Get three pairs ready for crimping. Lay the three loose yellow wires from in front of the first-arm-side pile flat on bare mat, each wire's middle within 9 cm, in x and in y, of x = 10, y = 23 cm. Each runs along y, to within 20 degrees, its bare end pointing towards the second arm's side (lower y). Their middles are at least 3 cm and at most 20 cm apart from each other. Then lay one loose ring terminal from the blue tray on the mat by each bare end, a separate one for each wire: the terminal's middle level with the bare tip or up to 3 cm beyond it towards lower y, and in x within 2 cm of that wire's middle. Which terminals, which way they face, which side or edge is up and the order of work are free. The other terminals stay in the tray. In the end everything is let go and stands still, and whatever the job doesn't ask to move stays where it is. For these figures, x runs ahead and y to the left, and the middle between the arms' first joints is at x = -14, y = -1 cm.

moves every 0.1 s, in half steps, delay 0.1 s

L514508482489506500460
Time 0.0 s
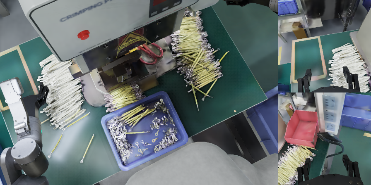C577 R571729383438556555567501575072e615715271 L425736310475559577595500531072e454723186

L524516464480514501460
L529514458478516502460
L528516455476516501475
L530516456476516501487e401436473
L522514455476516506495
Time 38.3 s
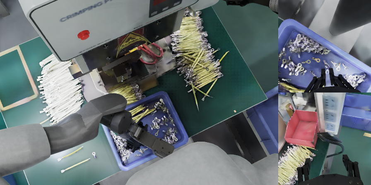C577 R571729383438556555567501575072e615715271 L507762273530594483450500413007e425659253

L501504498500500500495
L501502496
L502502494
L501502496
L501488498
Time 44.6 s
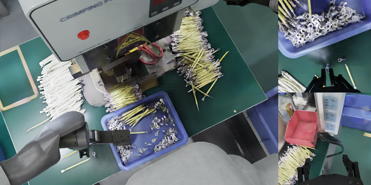C577 R571729383438556555567501575072e615715271 L465761272500600500508500400008e411655230

L496516499
L498512499
L497506501500498500514
L499500502500500500507
L500500500500500500505e503490508
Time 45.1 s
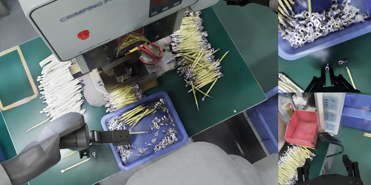C577 R571729383438556555567501575072e615715271 L464763272500600500509500400012e411656230

Le502490505
L497498503
hold
hold
hold
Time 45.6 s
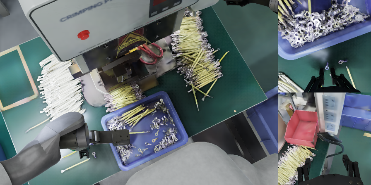C577 R571729383438556555567501575072e615715271 L464763272500600500509500400015e411655231

L504478501500502500500
L510456502500506500500
L525450503500516500500
L535456505502524501500
L547472507502526501500
L553488508500526500500
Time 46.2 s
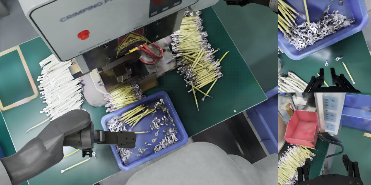C577 R571729383438556555567501575072e615715271 L469754272500600500498500400015e413649234

L558496505500528500500
L558500505500528500500
L559500503500526500500
L558500505500526500500
L558502505500526500500
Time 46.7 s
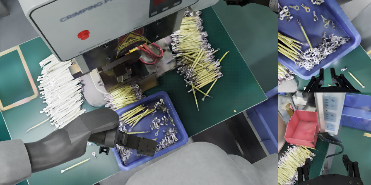C577 R571729383438556555567501575072e615715271 L483753274500600500475500403015e420648246

L558502505498526499500
L559502503498526499500
L558500505500526500500
L556500505500526500500
L556500505500526500500
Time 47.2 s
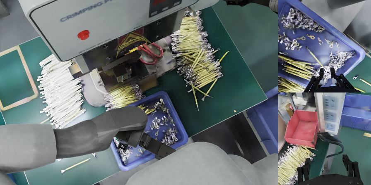C577 R571729383438556555567501575072e615715271 L498753275500600500453500412015e431647257

L552502505500524500500
L545502505500520500500
L537500504500516500500
L521500502500508500500
L517500500500506500500
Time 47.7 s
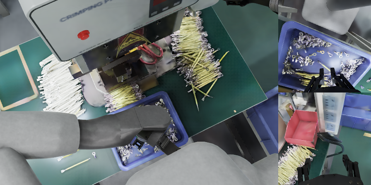C577 R571729383438556555567501575072e615715271 L508753276500600500438500421015e440647265

L517502500500508500500
L519502501500510500500
L516500502500508500500
L516500502500506500500e506518507
L516500502500506500500e504522506
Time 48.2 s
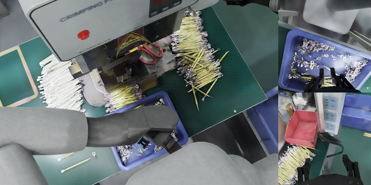C577 R571729383438556555567501575072e615715271 L512753277500600501433501426015e444647267

L519502496498506499500
L511500498
hold
hold
hold
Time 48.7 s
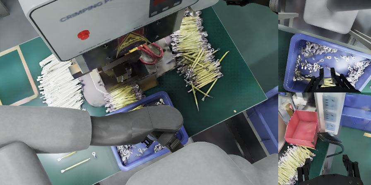C577 R571729383438556555567501575072e615715271 L515753277500600500431500428015e445650267

L507522494492500493500
L511542489486500486500
L505546491489498489500
L502538494
L501524496
L500516496e496528499
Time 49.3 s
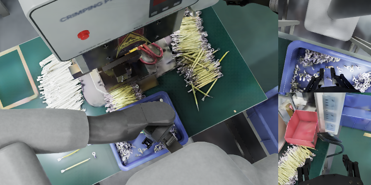C577 R571729383438556555567501575072e615715271 L516761276507600494431500428015e443656267

L501510498499500502491e495526496
L501508496500498500491
L501506498500498500488
L499504497500500500493
L499504497500500500494
